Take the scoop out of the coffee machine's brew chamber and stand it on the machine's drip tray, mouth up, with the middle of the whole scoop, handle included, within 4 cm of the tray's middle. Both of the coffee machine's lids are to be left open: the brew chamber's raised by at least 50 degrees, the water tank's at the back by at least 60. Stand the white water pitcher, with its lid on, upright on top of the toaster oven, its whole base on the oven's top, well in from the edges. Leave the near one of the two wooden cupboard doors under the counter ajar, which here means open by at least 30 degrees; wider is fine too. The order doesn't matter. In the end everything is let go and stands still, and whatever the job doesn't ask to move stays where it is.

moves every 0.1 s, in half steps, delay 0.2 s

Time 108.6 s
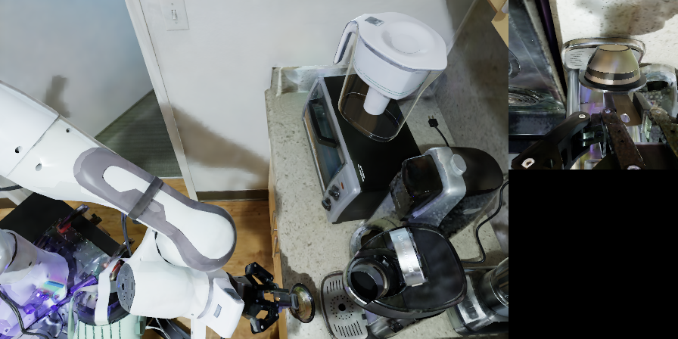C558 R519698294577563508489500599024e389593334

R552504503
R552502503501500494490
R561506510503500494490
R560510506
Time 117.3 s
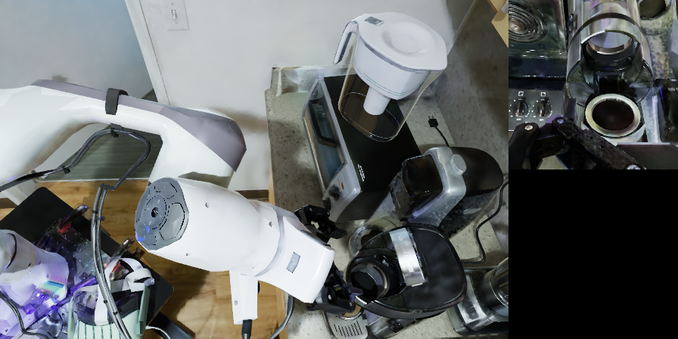C558 R537637295571570508489500599088e378587322

hold
hold
R506514505498514496477
R511528509499530492477
R515540515497536490460
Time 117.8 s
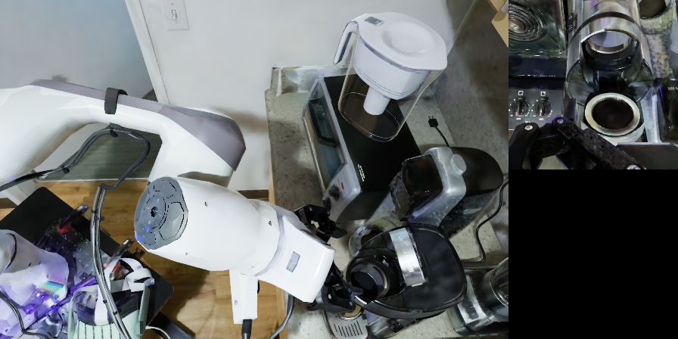C558 R537637294572569505493500600084e379587323

R515536511497536490469
R514528503497536490460
R511528507497534490467
R516528506497534490460
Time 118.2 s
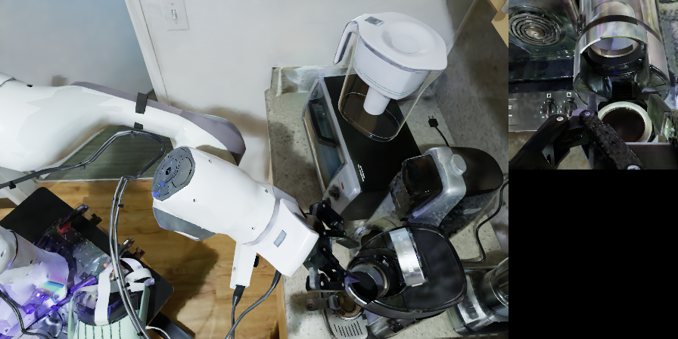C558 R540645298576563483522500598038e383591335

R518526502497534490467
R531522495497518494478
R539522492498504498488
R544516476
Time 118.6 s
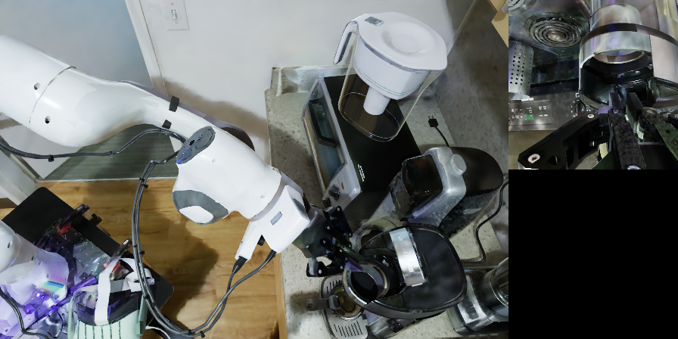C558 R544652300575558468539501592002e389597346

R546514476
R543518494
R535514491
R529506491
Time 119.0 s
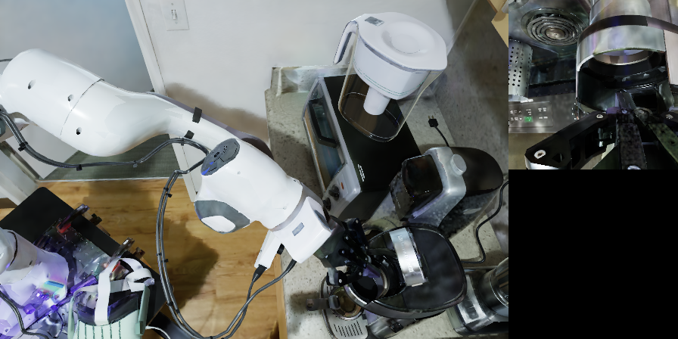C558 R553656295575558468539500592000e398602345

R529506491
R521506494
R516506496
R514502497
